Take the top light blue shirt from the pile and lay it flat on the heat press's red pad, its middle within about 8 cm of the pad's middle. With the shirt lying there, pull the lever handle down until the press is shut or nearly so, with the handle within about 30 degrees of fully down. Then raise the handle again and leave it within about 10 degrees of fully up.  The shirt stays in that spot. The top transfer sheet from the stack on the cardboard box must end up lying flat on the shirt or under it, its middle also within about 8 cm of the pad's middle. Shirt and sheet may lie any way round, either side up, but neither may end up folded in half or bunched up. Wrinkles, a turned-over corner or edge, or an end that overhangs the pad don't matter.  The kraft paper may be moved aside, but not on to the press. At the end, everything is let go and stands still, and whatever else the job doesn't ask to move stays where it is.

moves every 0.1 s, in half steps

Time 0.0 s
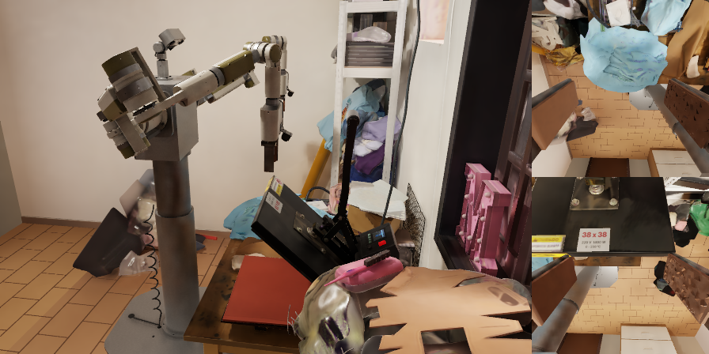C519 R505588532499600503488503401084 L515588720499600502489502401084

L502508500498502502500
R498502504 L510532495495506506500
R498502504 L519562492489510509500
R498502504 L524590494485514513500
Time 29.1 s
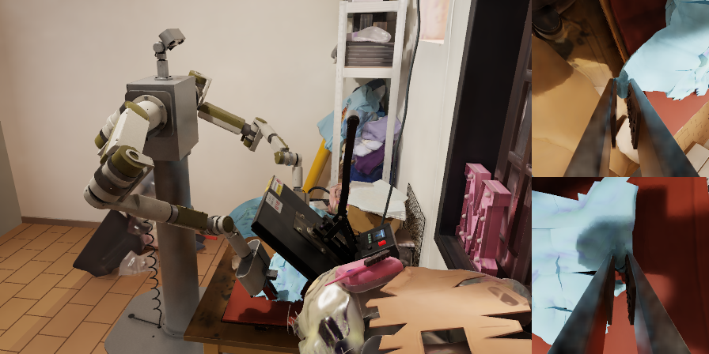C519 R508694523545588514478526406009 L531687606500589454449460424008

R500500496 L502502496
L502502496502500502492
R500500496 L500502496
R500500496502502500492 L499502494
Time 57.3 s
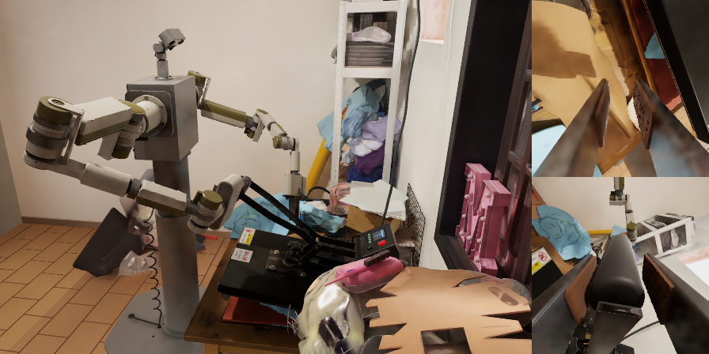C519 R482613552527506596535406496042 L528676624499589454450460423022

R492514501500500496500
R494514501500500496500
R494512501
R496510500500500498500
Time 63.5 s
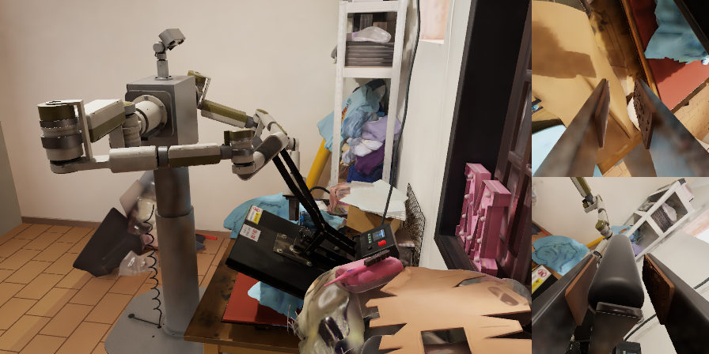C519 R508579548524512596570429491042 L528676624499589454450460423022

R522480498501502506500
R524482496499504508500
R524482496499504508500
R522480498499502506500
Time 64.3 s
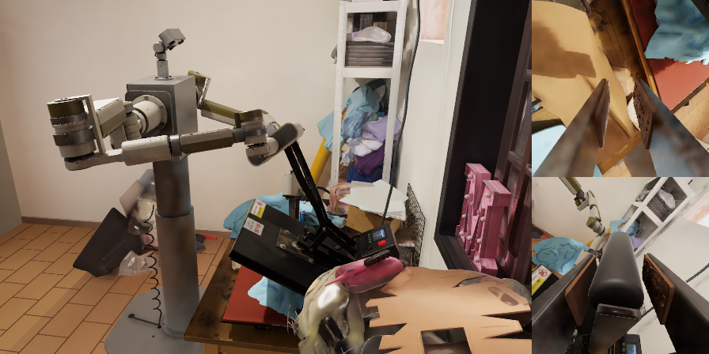C519 R518572547526517595577437490042 L528676624499589454450460423022

R522484498499504506500
R522484498499502506500
R524484498497502508500
R526484498497502508500
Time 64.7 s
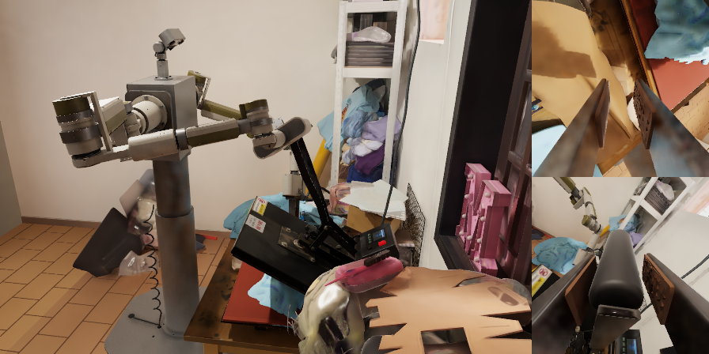C519 R523569546527520594581442490042 L528676624499589454450460423022

R526484498499502506500
R526484498499502506500
R524486496499502508500
R524484496499502506500
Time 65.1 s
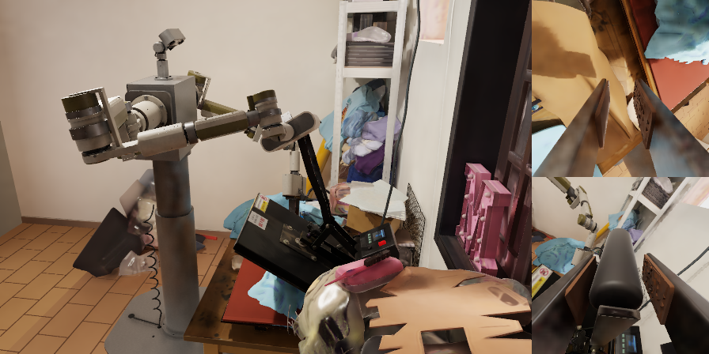C519 R528566545527523594584447489042 L528676624499589454450460423022

R524486498497502506500
R526488498497502508500
R526488498499502506500
R528488498499502506500
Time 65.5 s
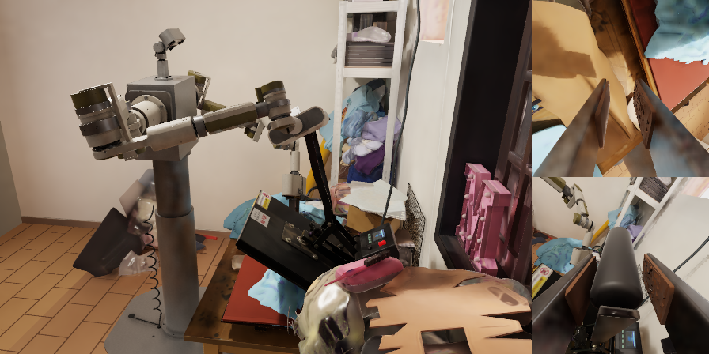C519 R533563544527526593587452488042 L528676624499589454450460423022

R526488498497502508500
R526488498497502508500
R526488498499502506500
R524488498499502506500
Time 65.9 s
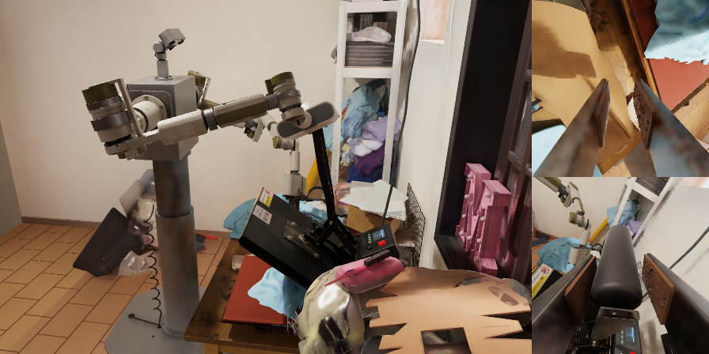C519 R539561543527529592589456488042 L528676624499589454450460423022

R526490498497502508500
R528490498497502508500
R528490498499502506500
R526492498499502506500
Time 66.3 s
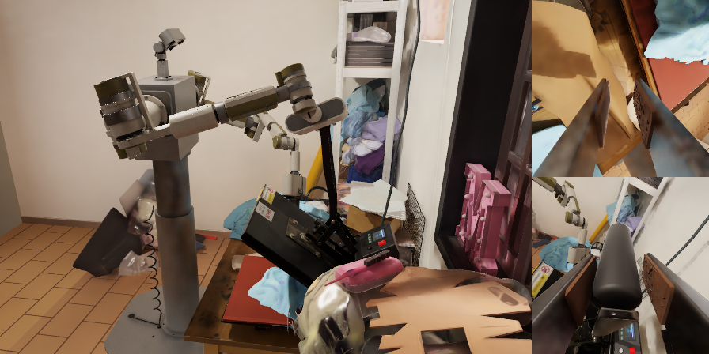C519 R544559543527533591591461487042 L528676624499589454450460423022

R528492498497502508500
R528490498497500508500
R526490498497500506500
R528492498499502506500
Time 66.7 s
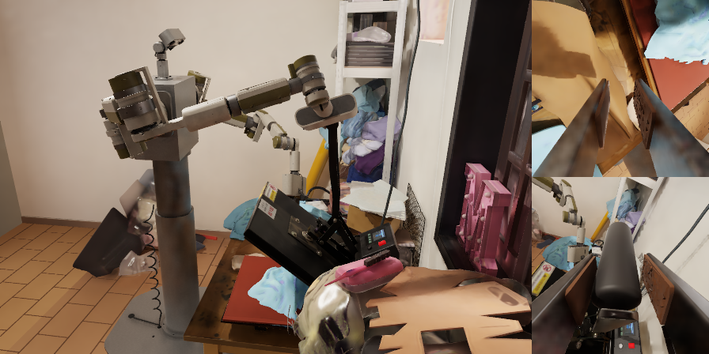C519 R550558542525536590593466487042 L528676624499589454450460423022

R516496499
R512496499498500504500
R518496498497500506500
R520494498
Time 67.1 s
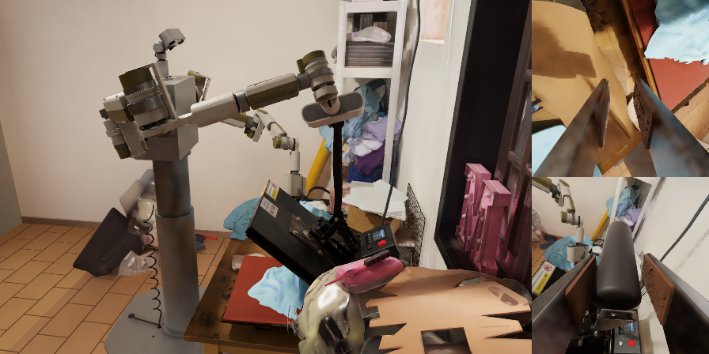C519 R553557541524538589594470487042 L528676624499589454450460423022

R518496498498502504500
R516498499
R514496499498500504500
R514496499
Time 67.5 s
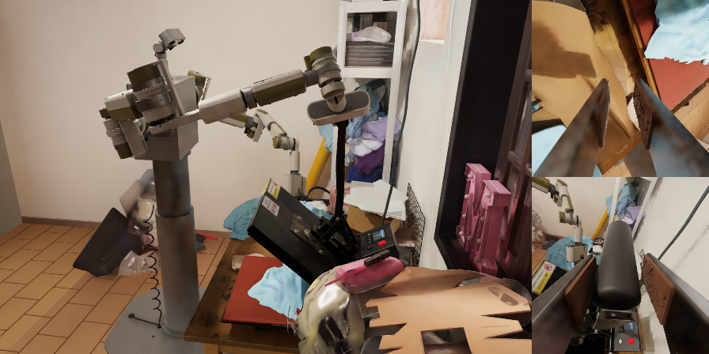C519 R556556541523540589595473487042 L528676624499589454450460423022

R514496501498502504500
R510498499
R508498499
R508498499500500502500
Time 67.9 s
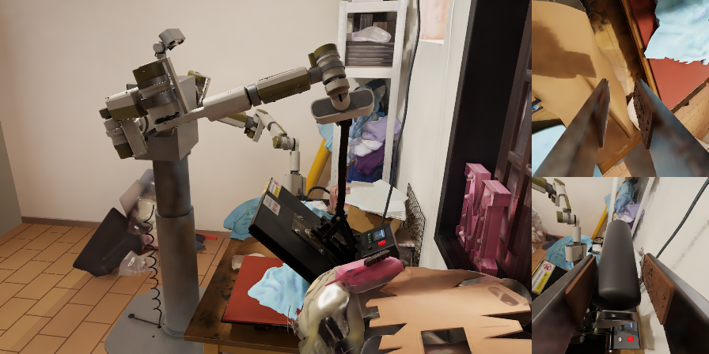C519 R558556540523541588596474486042 L528676624499589454450460423022

R508498501
R508500499498500502500
R506500499
R506498501
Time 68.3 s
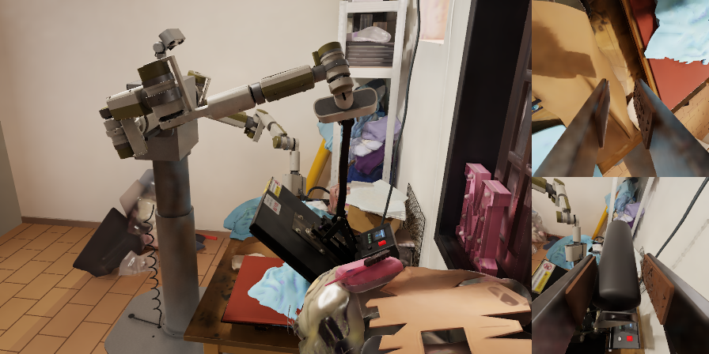C519 R560556540523542588596475487042 L528676624499589454450460423022

R506498499500500502500
R506498499
R506500499
R504500500500500502500
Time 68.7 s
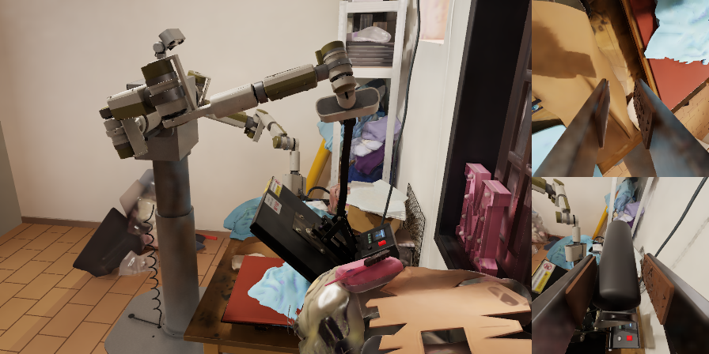C519 R561555540522542588596476487042 L528676624499589454450460423022

R504498500
R506498499
R506500499498500502500
R506500499
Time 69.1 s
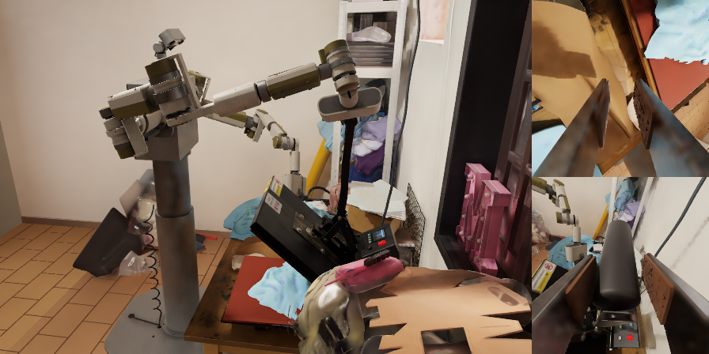C519 R562555540522543588597478487042 L528676624499589454450460423022

R504498502
R504500500
hold
hold
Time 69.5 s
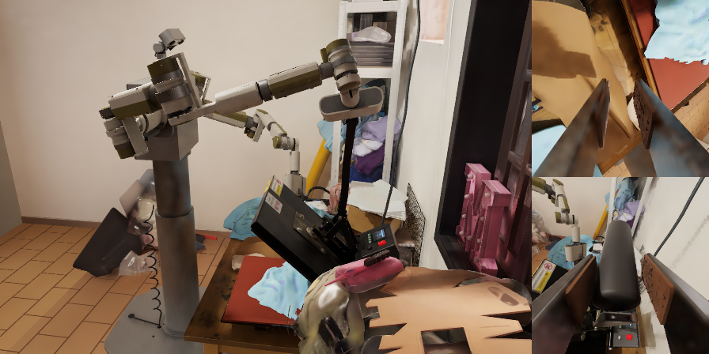C519 R562555540522543588597478487042 L528676624499589454450460423022

hold
hold
R500500500500502502534 L502490506501504494518
R500500500500502502534 L505478510503506490518
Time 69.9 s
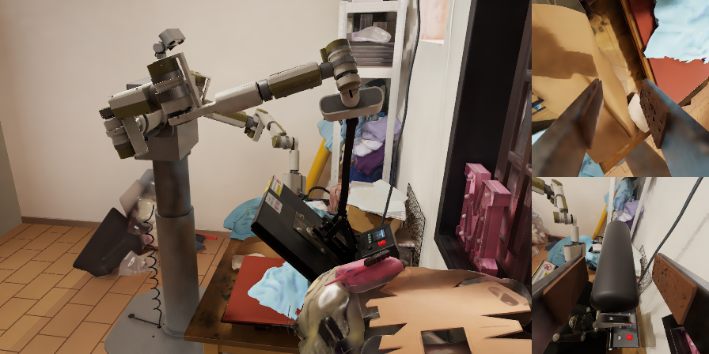C519 R563555540522543588597478486068 L528675625500589455448462424037

R500500500500500500514 L507476509503506490505
R497494490 L505478510503508492500
R494490478 L505478510503508492500
R494486474 L507478507503506490500
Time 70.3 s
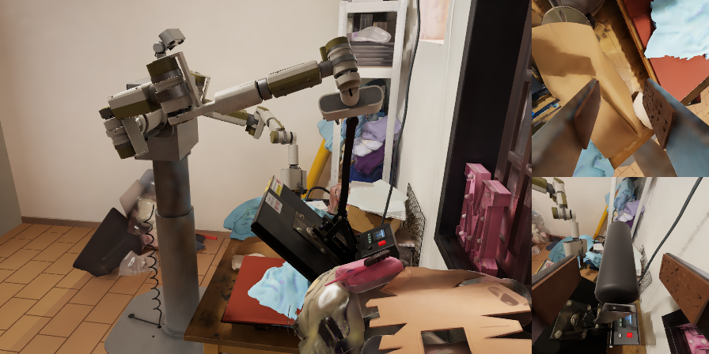C519 R562554538522543588597478487075 L529670626504590457441467426040

R496486476 L507478507503506490500
R496486476 L505476510503506492500
R494490480 L505480508503506492500
R494490480 L505482508501506492500
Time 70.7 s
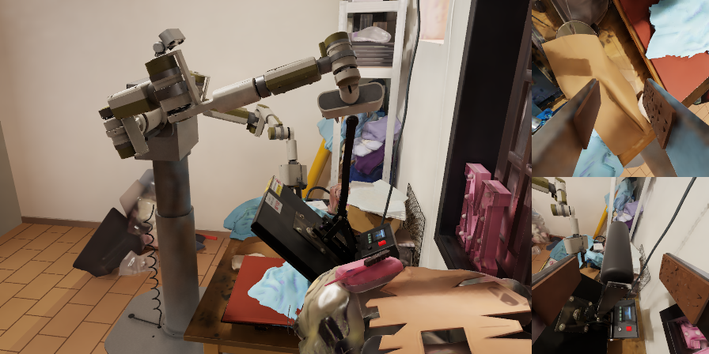C519 R561551533522543588597478486075 L530666628508591459436473428040

R494488478 L505480508501506492500
R496488478 L505480510503506492500
R496488478 L505480508503506492500
R496490480 L504482506503506492500
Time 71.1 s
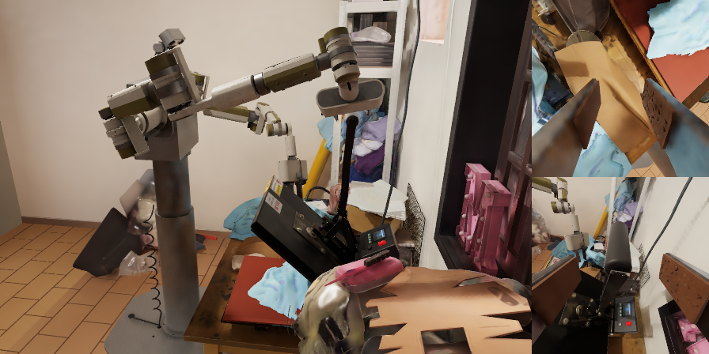C519 R559549528522543588597478486075 L531661630512591460431478430040

R496490482 L504484506501506494500
R497492488 L502488506502504496500
R497492488 L504488506501502494500
R497494488 L502488504501504494500
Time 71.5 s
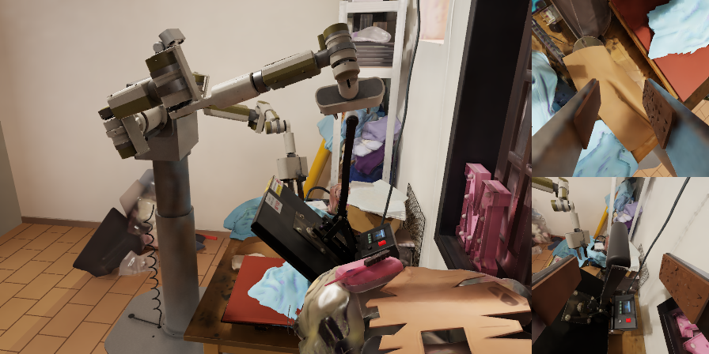C519 R559547525522543588597478486075 L531659631514591461428482433040

R499494488 L502488506
R499494490 L502490504502502496500
R499494492 L502492504
R497496492 L500492502502504496500
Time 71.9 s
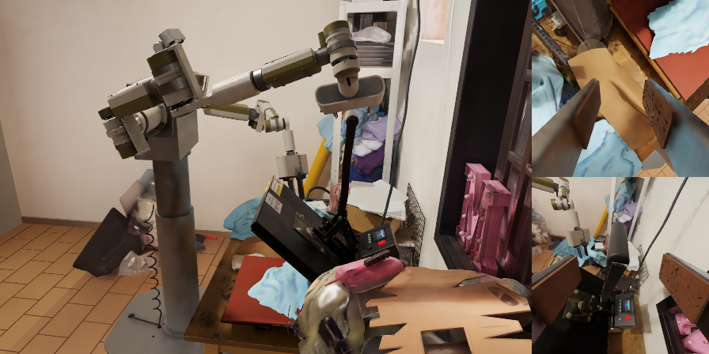C519 R558546523522543588597478486075 L532657632516591462427485434040

R497496492 L502492502
R499496492 L502492502
R499496494 L502494504500502498500
R499496494 L502496502
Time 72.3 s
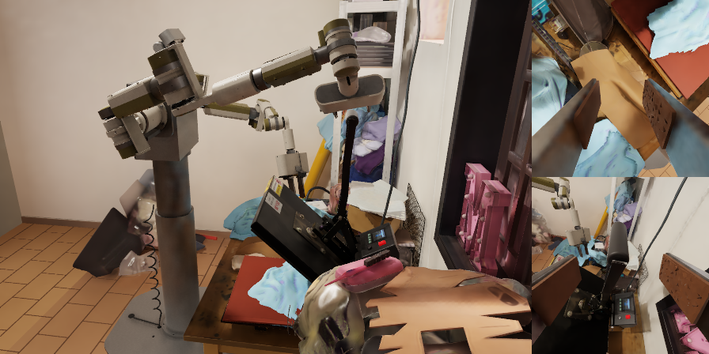C519 R558546521522543588597478486075 L532655632517591462425487435040

R499498494 L502496502502502498500
R500498496 L500494502
R498498496 L500494502
R500498496 L502496502500500498500
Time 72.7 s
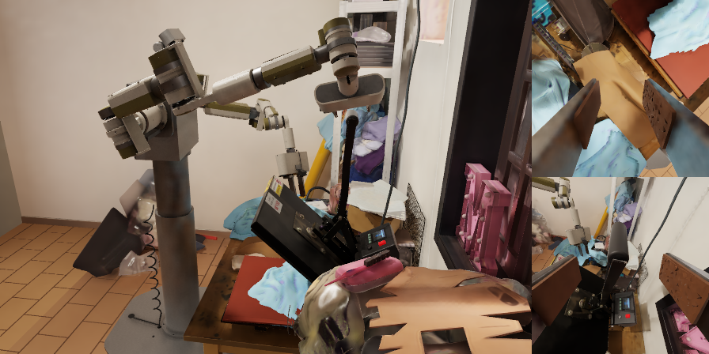C519 R557545520522543588597478486075 L532654633518591462425488435040

R500498496 L502496502500502496500
R500498498
R500498496 L500498502
R500498496 L500496502
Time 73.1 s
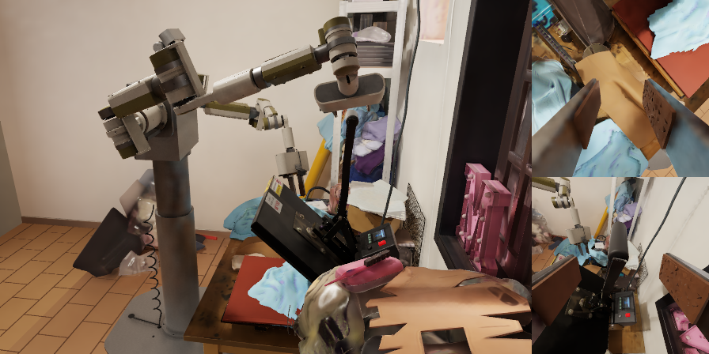C519 R557545519522543588597478486075 L532654633518591462424489436040

R500498496 L502496502502502498500
R500498496 L502496502
R500496496 L500496500
L500496500
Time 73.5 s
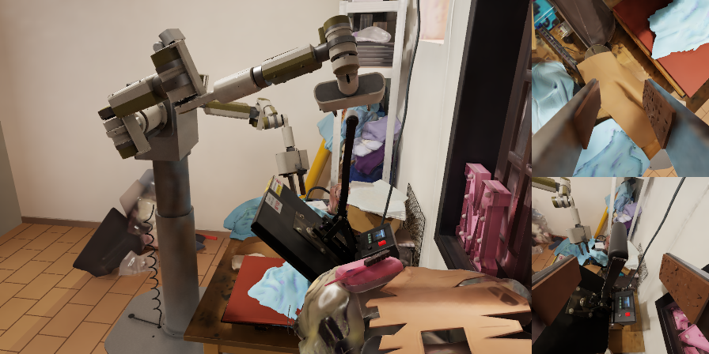C519 R557544518522543588597478486075 L533653633519591463423490436040

hold
hold
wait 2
L504500502500500496500
L514500503499502492500
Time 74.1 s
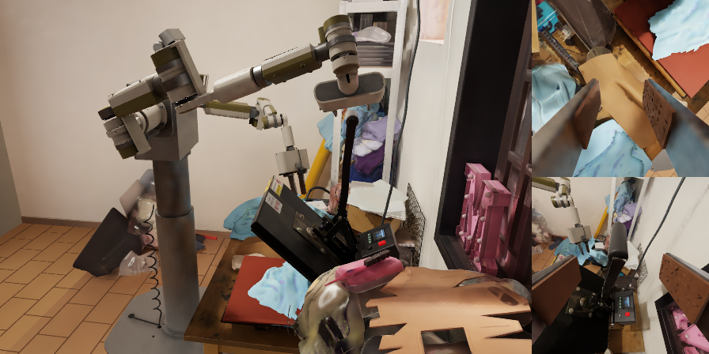C519 R557544518522543588597478486075 L534652633521590463423492437040

L527502508499504488500
L539502511499504484500
L551500514498506478500
L560498517500508474500
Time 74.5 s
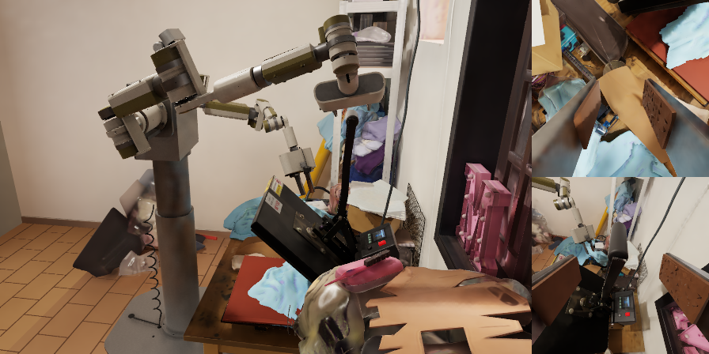C519 R557544518522543588597478486075 L543652635532586460420503440040

L564496523501508470500
L566492525501512466500
L564492527503514464500
L565488533505514459500
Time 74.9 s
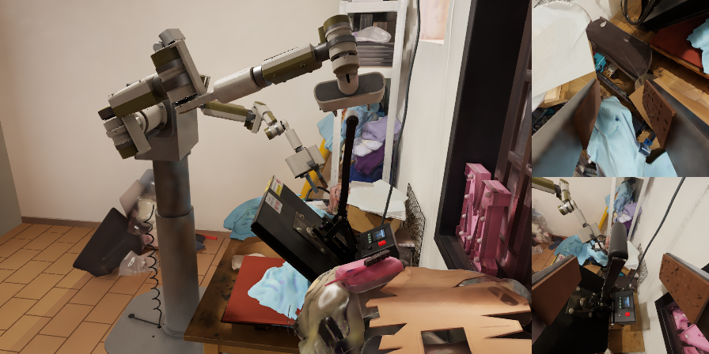C519 R557544518522543588597478486075 L558649640550575458418526449040

L561484533508516457500
L553484534512518455500
L543482531514522455500
L533482531516522456500
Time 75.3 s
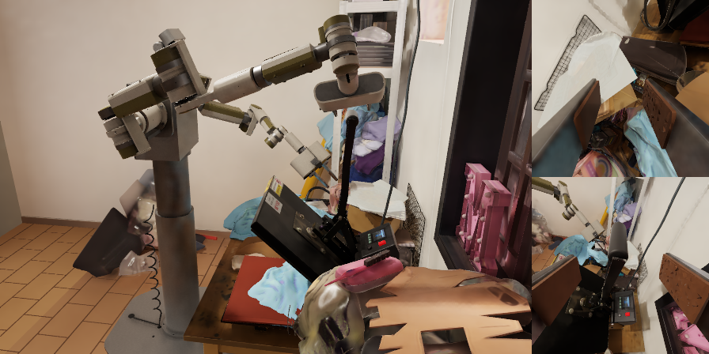C519 R557544518522543588597478486075 L568644647567559455426557465040

L525484530518522456500
L512486525520524456500
L502490524523526458500
L492494519525526460500
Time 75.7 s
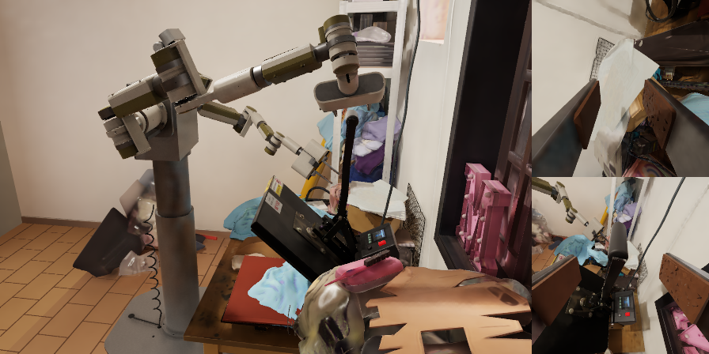C519 R557544518522543588597478486075 L570641651574543449445583490040

L483500515525524464500
L475504512525524466500
L473508510525524468500
L469512509524522470500
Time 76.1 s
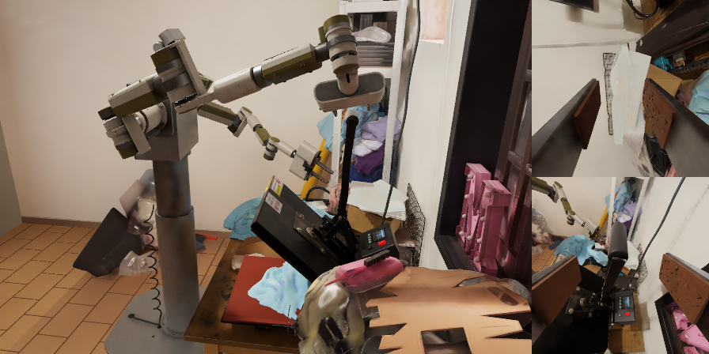C519 R557544518522543588597478486075 L565641653574534442469594515040

L467514509522520474500
L468518507522520478500
L470516505518516480500
L474514504515512485500
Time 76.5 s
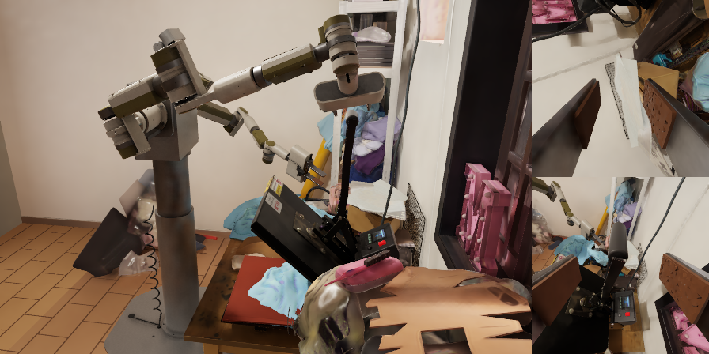C519 R557544518522543588597478486075 L558645653571531437488594532040

L482512502511510489500
L490506501506506496500
L496502502
hold
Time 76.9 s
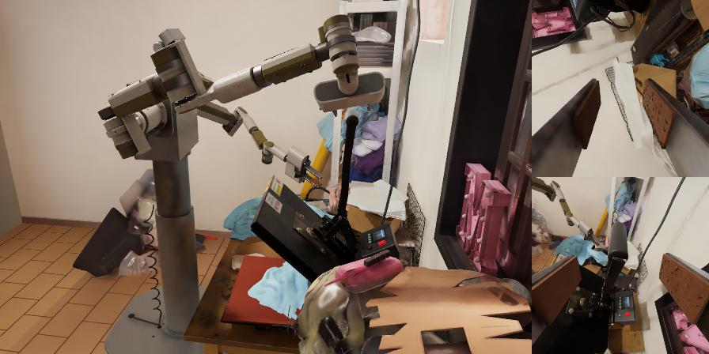C519 R557544518522543588597478486075 L556646654570531436492593537040

hold
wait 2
L500500498500500498500
L502500498504502496500
L502502500509504491500
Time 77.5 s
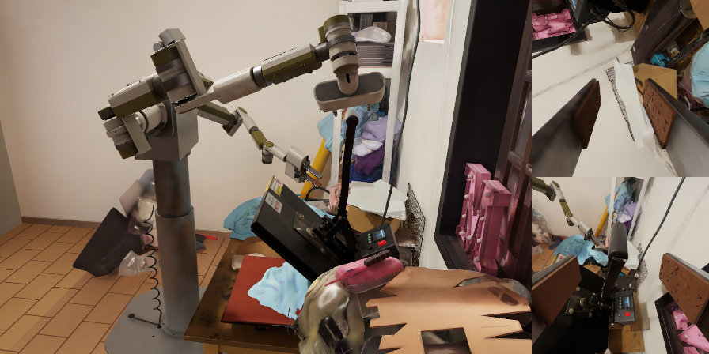C519 R557544518522543588597478486075 L556646654570531436495592539040

L504502500511504487500
L506502499515506485500
L506504499520508480500
L506504499524508476500
